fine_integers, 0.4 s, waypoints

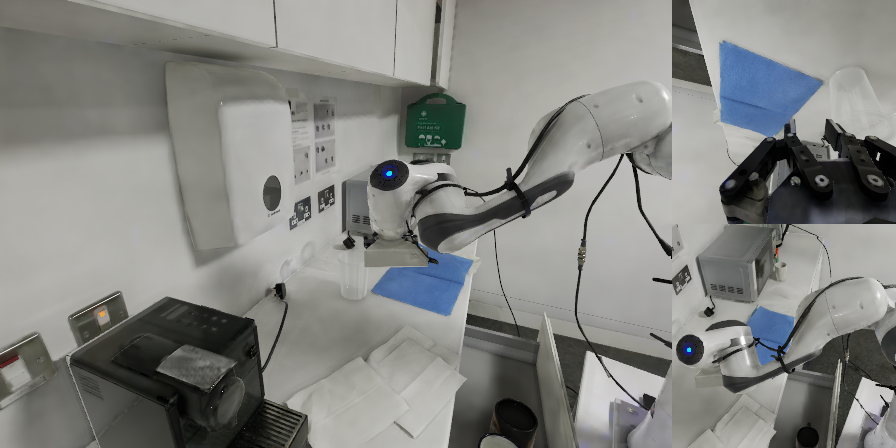R 625 92 180, 29 -55 -78, 83 55 -7, 40. Camera 221 785 563, 61 -71 -34, -76 -65 -2
62470,9211,17995,11772,22480,-5023,4006

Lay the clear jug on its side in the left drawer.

72000,5981,17755,13034,20403,-5399,3970
